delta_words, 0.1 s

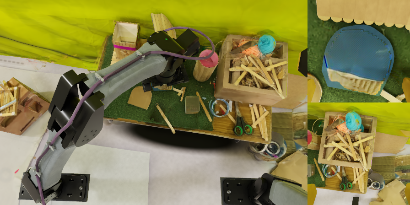R 350 404 207, 0 88 48, 100 2 -5, 93. L 18 686 282, -2 100 9, 97 0 24, 93. Camera 710, -2 96 29, 100 2 0

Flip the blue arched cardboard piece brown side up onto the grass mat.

L left 2 down 4 away 6 tipnear 2 cw 2 tipright 1
